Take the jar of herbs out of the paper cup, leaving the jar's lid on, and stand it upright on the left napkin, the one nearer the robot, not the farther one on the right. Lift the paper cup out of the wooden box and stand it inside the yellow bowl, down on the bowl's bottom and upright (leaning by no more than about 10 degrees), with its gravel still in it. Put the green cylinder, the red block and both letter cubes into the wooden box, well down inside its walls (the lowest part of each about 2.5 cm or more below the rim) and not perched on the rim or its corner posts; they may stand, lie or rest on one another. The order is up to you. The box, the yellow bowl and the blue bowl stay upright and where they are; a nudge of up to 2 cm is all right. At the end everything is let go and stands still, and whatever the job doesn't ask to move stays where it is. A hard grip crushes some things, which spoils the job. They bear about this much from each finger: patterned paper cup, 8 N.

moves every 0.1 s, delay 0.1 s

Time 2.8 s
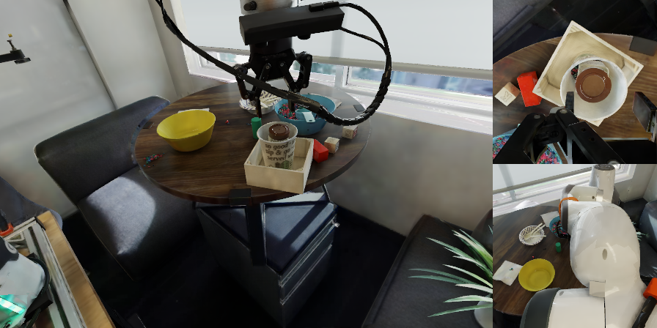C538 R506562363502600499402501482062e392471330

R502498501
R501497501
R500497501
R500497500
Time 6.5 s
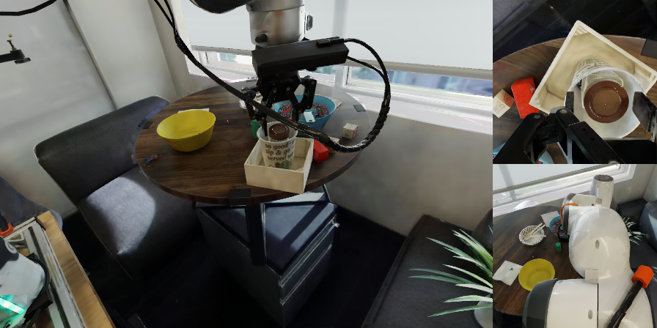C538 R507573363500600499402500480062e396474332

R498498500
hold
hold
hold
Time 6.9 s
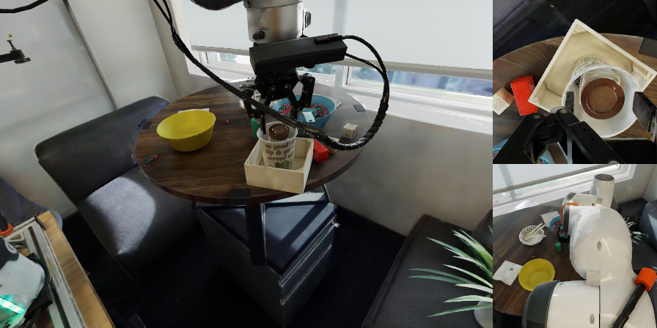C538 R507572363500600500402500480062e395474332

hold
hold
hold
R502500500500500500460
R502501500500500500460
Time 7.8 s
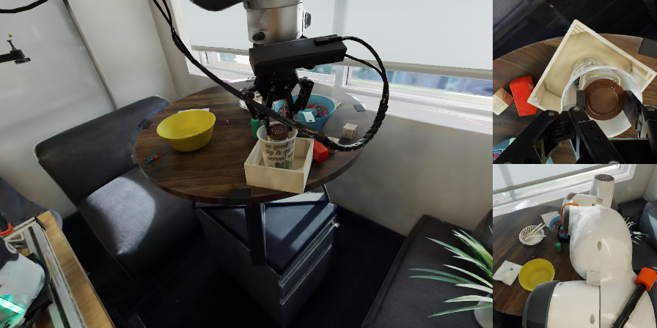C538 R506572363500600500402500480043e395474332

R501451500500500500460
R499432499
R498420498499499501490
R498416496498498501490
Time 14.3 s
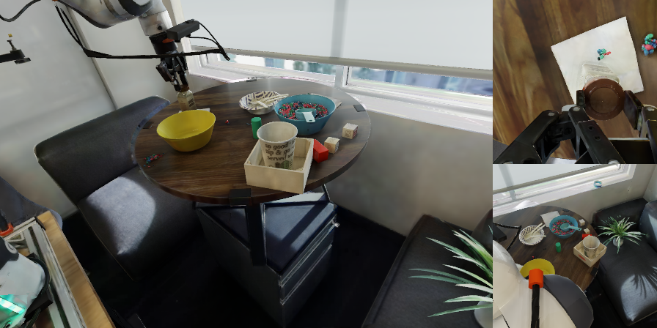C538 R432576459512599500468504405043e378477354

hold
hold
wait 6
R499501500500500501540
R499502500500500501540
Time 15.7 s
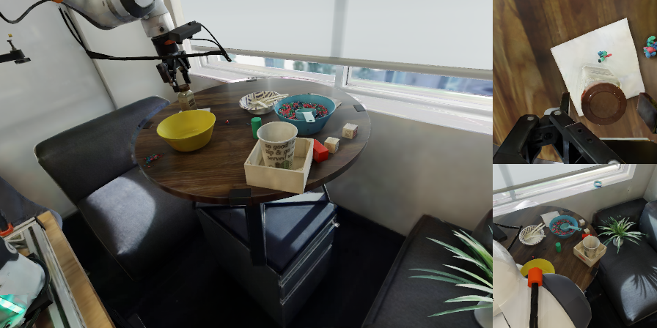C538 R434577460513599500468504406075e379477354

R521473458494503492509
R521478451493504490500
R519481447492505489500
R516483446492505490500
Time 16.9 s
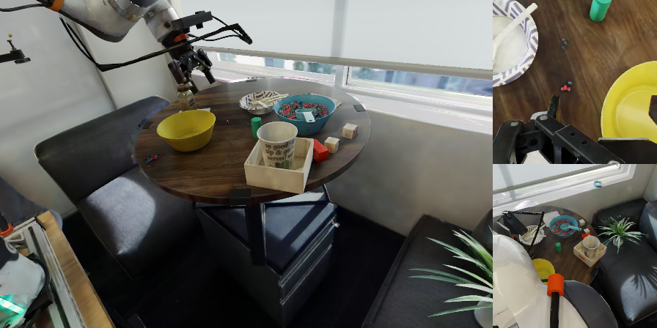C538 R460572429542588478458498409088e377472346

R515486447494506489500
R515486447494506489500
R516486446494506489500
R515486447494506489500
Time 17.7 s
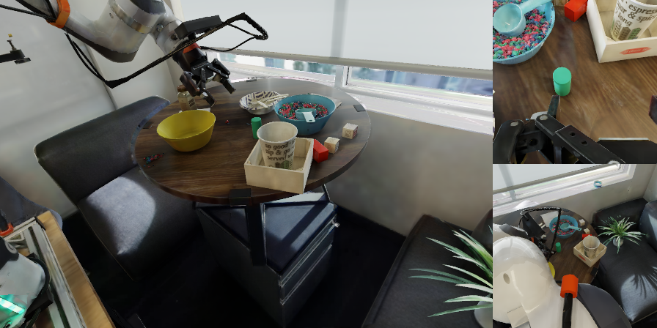C538 R477571406559572463450496414088e378470342

R517493448494506488500
R516494450494506489500
R517499451494507488500
R518502452494507488500
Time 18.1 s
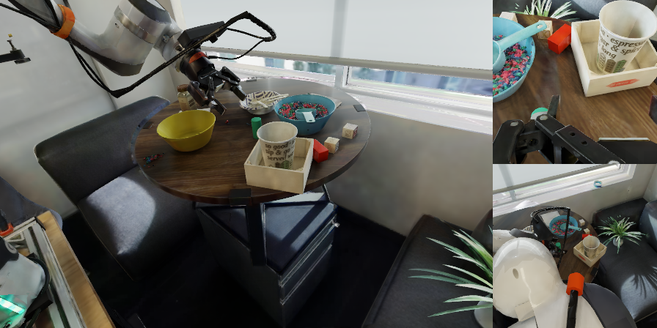C538 R485572394565562456446497416088e379471342

R518505455494507488500
R516507460494506489500
R513506466495506490500
R510504472496505491500
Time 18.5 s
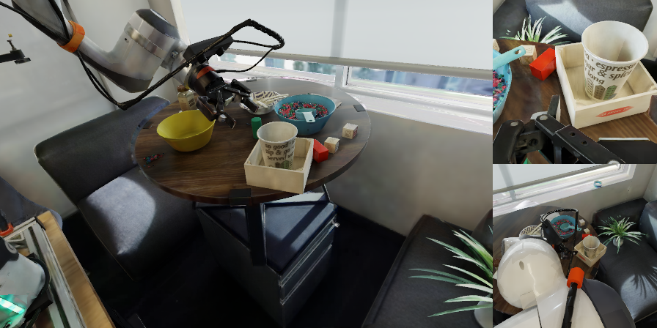C538 R492576383569552449442498419088e382472344

R508501476497505493500
R506498480497504494500
R504496482498503495500
R504494484499503496500
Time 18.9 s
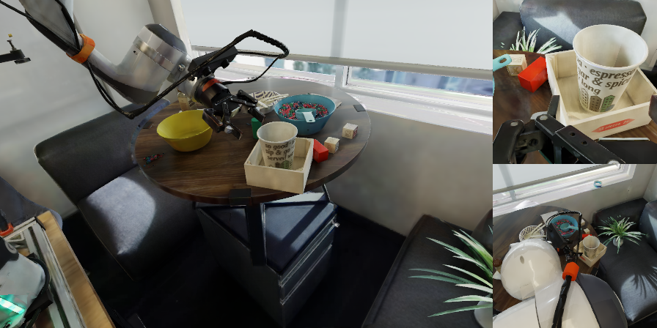C538 R495580378570546446440498420088e384474346

R503494485500503496500
R503494485500503496500
R503494485500503497500
R502494486500502497500
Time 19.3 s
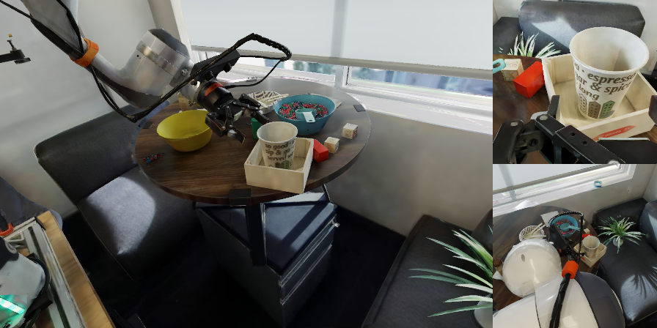C538 R497581375571544445439498421088e385475347

R501493489500502498500
R499492491501502498500
R498492493
R498491493
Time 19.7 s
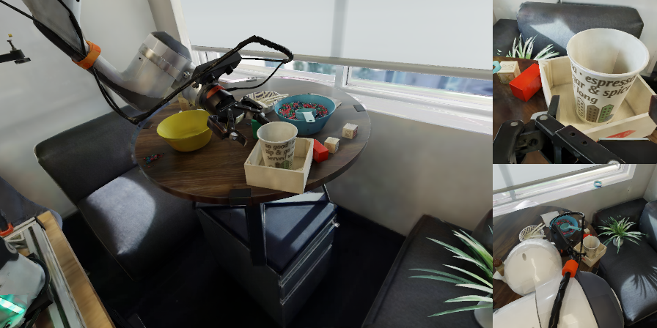C538 R498581374571543444439498421088e386476348

R498491493
R498491494
R497491495
R496492497
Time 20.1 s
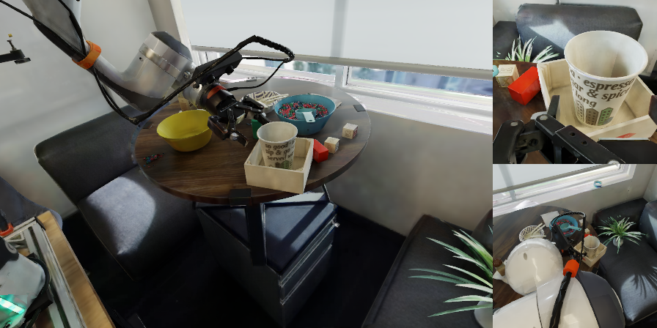C538 R499581373571542444438499422088e386476347

R495494498
R495497499
R496500499
R498502499
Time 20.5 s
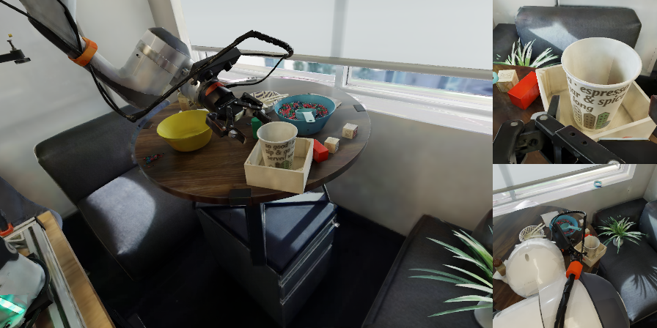C538 R498579372571542443438500422088e385475346

R500502500
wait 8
R510505494
R517509488
R518510488
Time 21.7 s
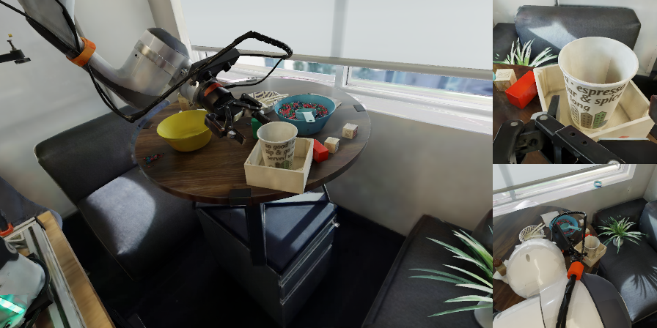C538 R498579371571542443438500422088e385474345

R520514488
R520515491
R519514493
R517512495
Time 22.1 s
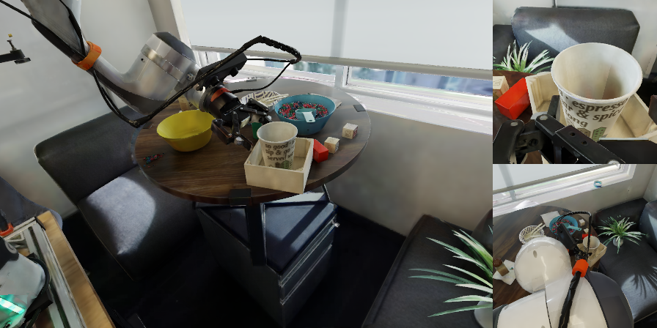C538 R502581367570542443437499422088e387475345

R515511497
R514510498
R514510498
R513509498
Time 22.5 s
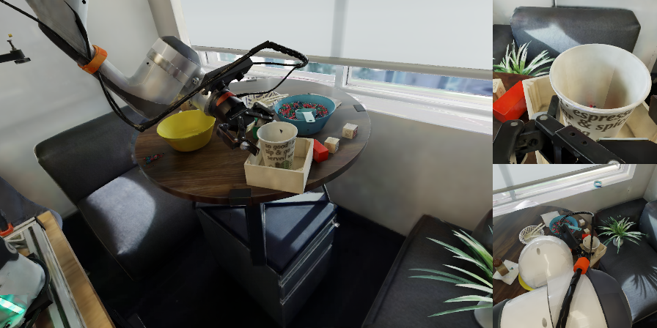C538 R505583365570542442437499422088e389476346

R513509498
R513509498
R511508499
R509507500
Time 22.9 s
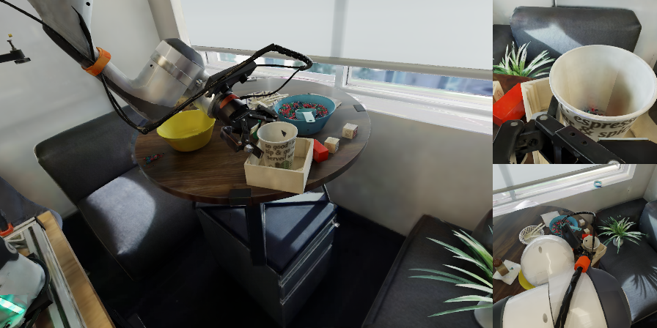C538 R507584363570542443437499422088e390477346

R507506502
R506505503
R506504502
R504503502
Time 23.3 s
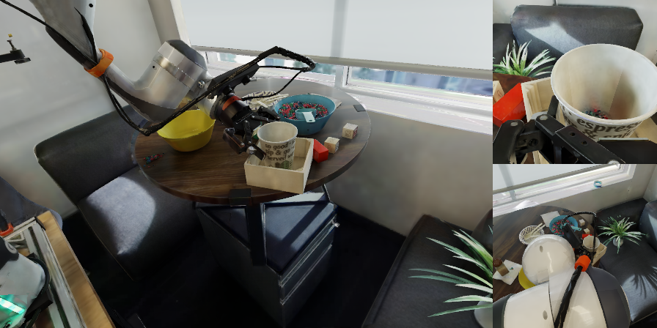C538 R508585363570543443437500422088e391478347

R502501501
hold
R499499502
R498499501
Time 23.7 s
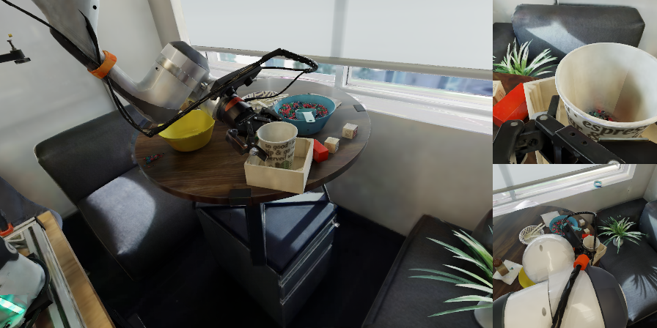C538 R509586363571543444438500422088e391478347

hold
hold
R499500498
R499500498
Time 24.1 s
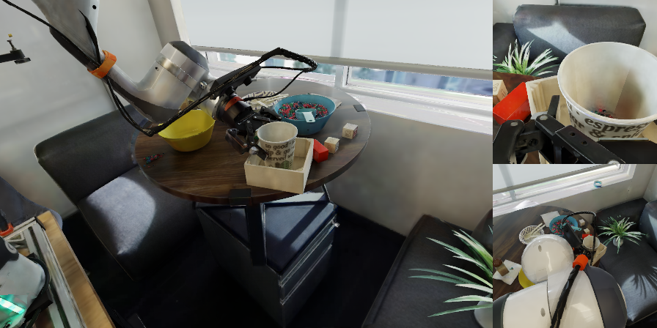C538 R509585364571542444438500422088e391478348

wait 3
R498500499500500500491
R498500499500500500491
R496496499500500500492
R493491498
R493479498
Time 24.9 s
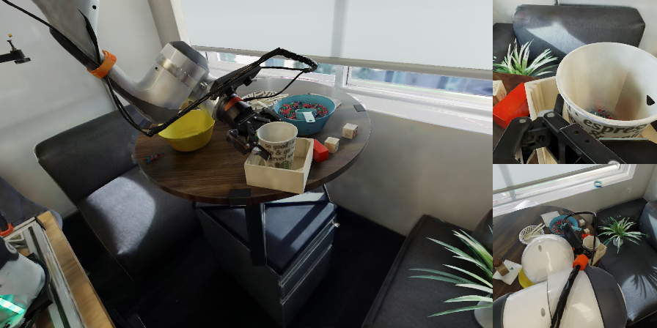C538 R509586364571542444438500422079e391478347

R494467498
R494449497
R493437496
R492432495
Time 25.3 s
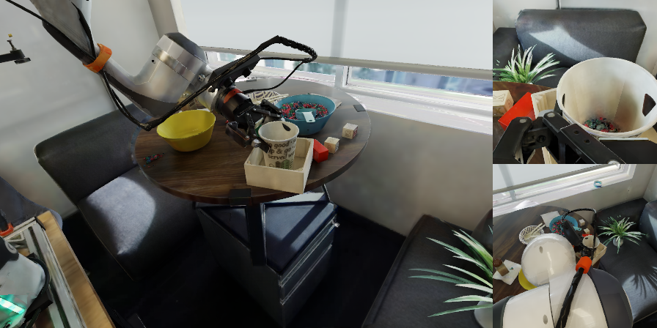C538 R510579365572542444438502422079e389476345

R490432494499501503500
R488452494499501503500
R487472494499501504500
R488488495498501504500
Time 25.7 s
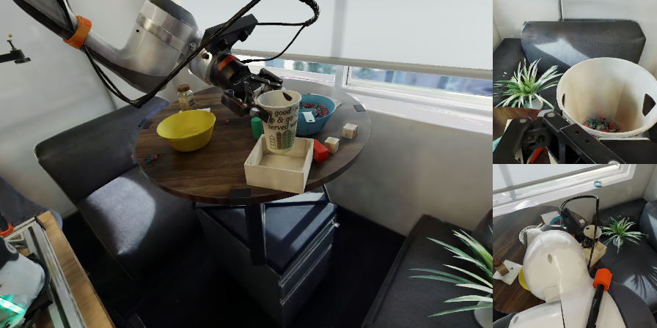C538 R510561365573541445438503421079e384471338

R489497495498501504500
R490498496498501503500
R491497496498501503500
R493496497
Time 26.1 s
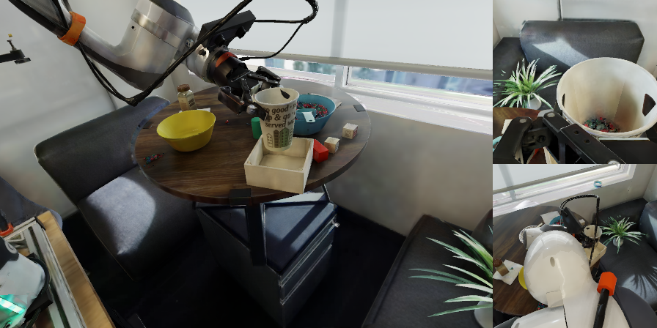C538 R509561364572541444438502421079e383470337

R495495498
R497496499
R498497500
hold
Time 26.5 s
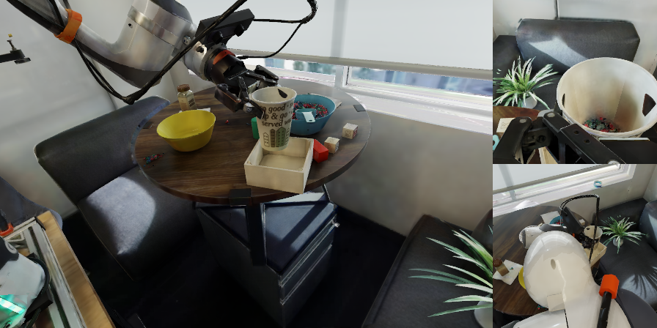C538 R507559363571542443438500422079e382469336

hold
hold
R501502500
R502501500
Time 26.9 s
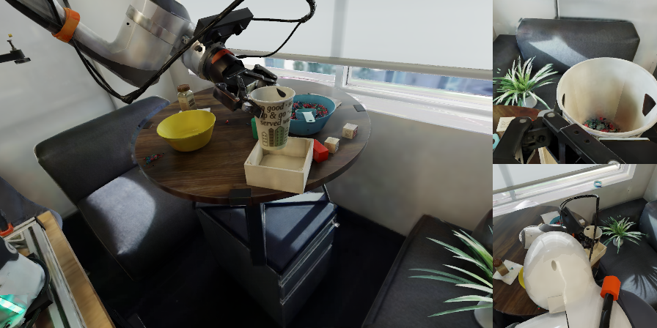C538 R507559363571542444438499421079e381469335

R502501500
R502501500
R502501500
R502501500
R492501508
R482500516
R471500525
R464499530
R460498531
R459497530
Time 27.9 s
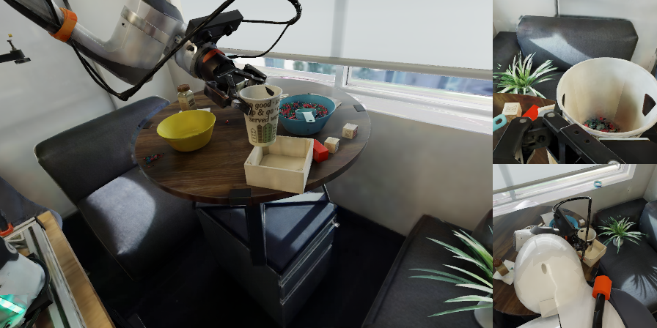C538 R500560370571542443438498421079e380469337

R459497529
R459497527
R459497528
R459498528
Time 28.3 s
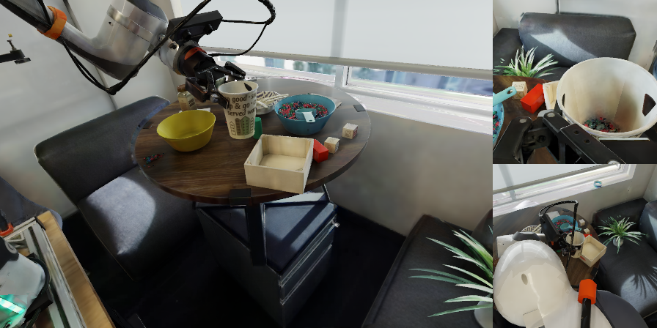C538 R488559379571542443438498421079e377468338

R460498528
R460498528
R461498529
R462497530
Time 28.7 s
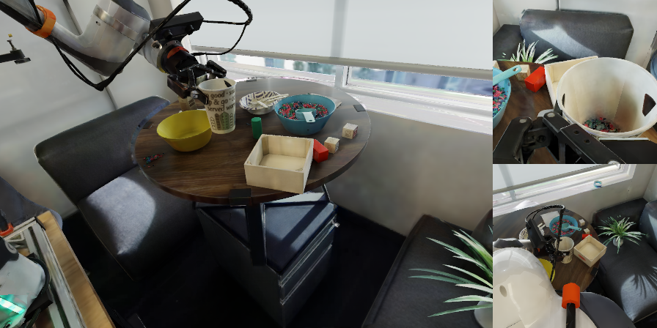C538 R475560388571542443439497421079e374468339

R463497531502501498500
R464497532502501498500
R465498533502502498500
R466501534502502498500
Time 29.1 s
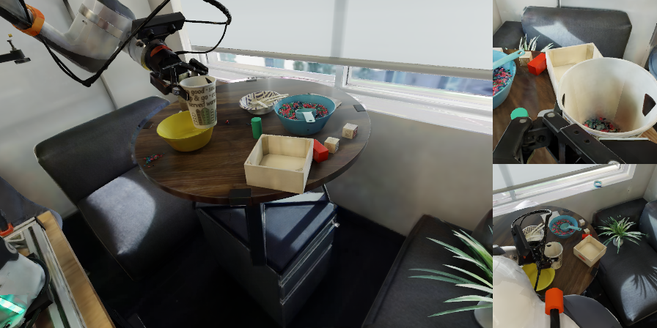C538 R463559396571543444439498421079e371468341

R466505536501502498500
R467509536
R473522532
R479534528501502498500
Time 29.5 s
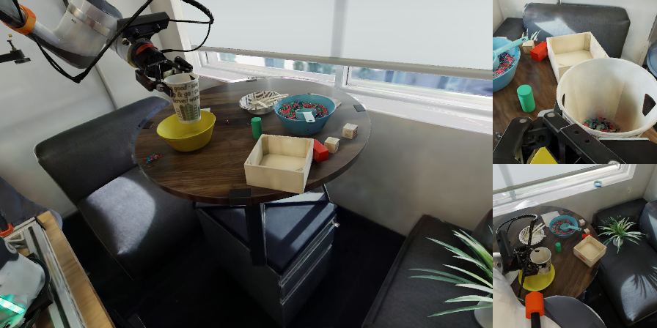C538 R451559404571543444439498421079e369469345

R486538522501502498500
R494540515501502498500
R500538511501502498500
R503534510502502498500
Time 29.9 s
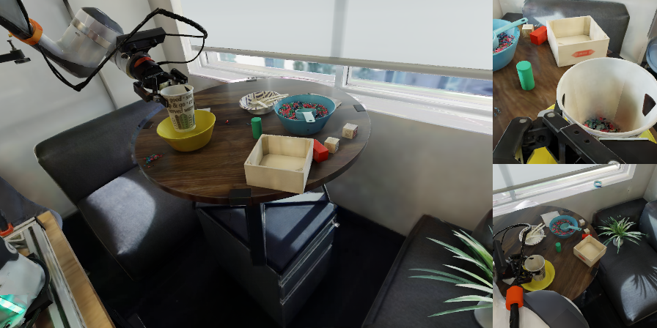C538 R446569408571542444439497421079e369473351

R504529510503501498500
R504525510503501498500
R504521510503500498500
R505519510503500499500
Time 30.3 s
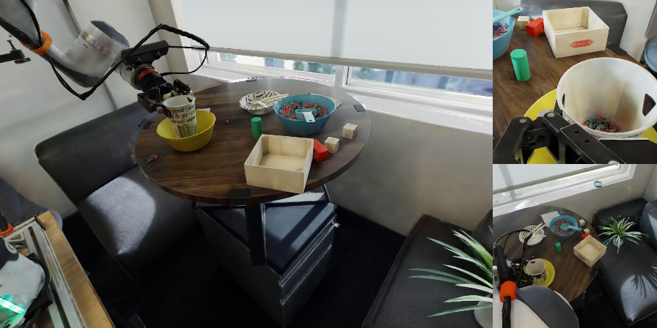C538 R445576408570541442438497422079e371476355

R505518510503500499500
R505514510503500499500
R505514508503500498500
R504515507503500498500
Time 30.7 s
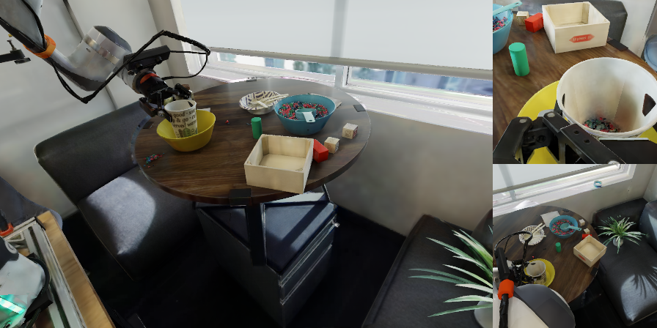C538 R445579408570541442438497422079e371477357

R503515506504500499500
R503513506503500499500
R503511506503500499500
R504509506503500499500
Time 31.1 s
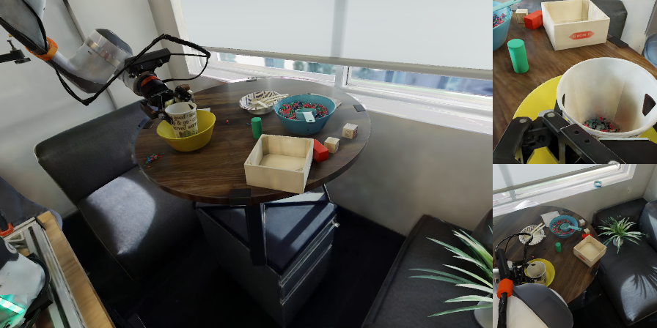C538 R445580408570541442437497422079e371477358

R504509506503500499500
R504509506503500499500
R504509506503500499500
R504509506503499499500
R503507505
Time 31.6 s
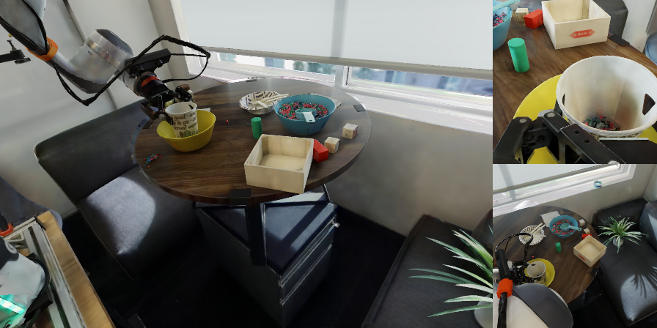C538 R445581408570542443437498422079e372478358

R503503503
R502499503
R501496502
R501496502
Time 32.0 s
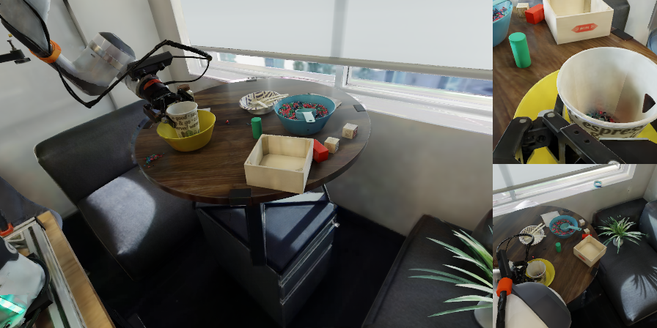C538 R445584409570543443437500422079e372478359

R500497501
R501497500
R500498499
R500498498
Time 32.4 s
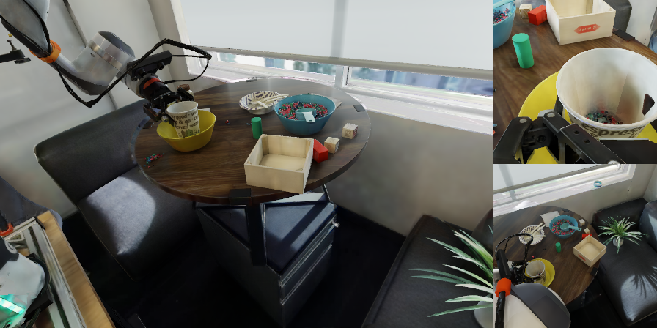C538 R445583410571543444438500422079e372478359

R500499498
R500499498
R500499498
R499499498
R499499498
R499499498
R499499498
R498499496500500500510
R496500495500500500510
R486493503500500500508
R476487511
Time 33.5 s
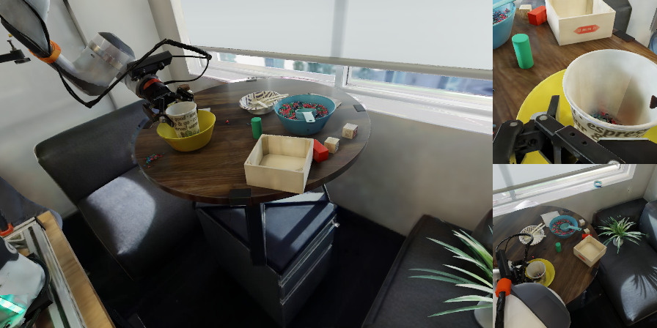C538 R445583409571542444438500421088e371478359

R469470517501500501500
R465456520503501502500
R485449512506501505500
R508446503508500508500
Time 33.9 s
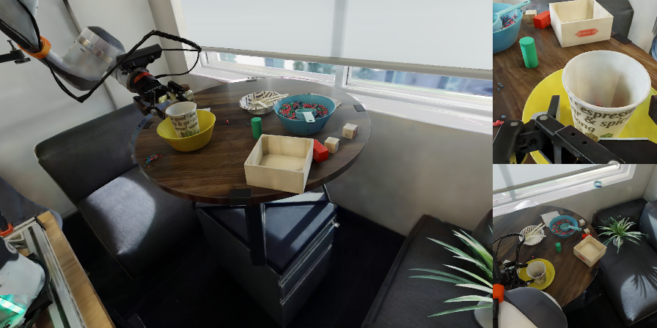C538 R439576414573542446440501420088e369477357

R530460493509500510500
R542475487509500510500
R544491487509499510500
R544502487508498510500
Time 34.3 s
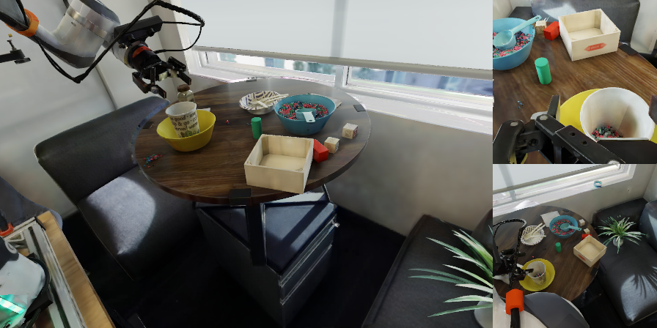C538 R447563414571549449440505420088e369472349

R542506489508497509500
R540505491508497509500
R541503492508497508500
R543501493508496508500
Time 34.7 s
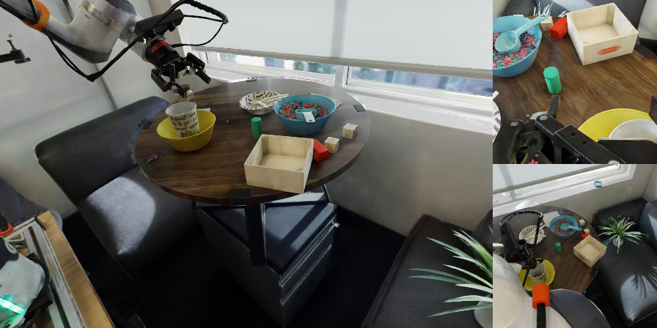C538 R461564411568557454440506420088e372470345

R542501494508496508500
R544500494509496508500
R545500495509497508500
R544499496509497508500
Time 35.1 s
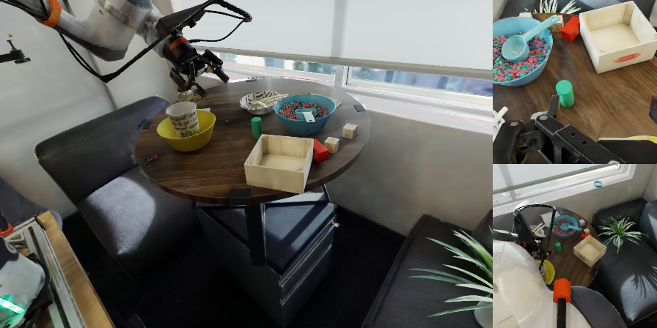C538 R474564409566564460443508419088e376470342

R545499497509497508500
R546501498509497508500
R546502499509498508500
R548504500509498508500
